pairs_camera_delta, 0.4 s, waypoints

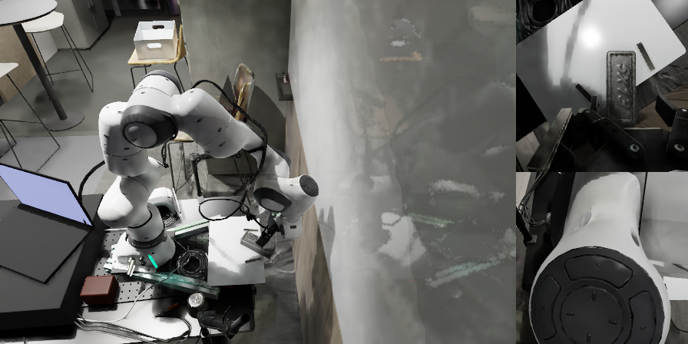R 21 230 1171, -36 55 75, 48 -57 66, 78. Camera 1103, 0 -73 -69

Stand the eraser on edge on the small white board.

position x=+6 y=+52 z=+43 rotation rx=-0.3 ry=+0.9 rz=-0.3 grip=-1
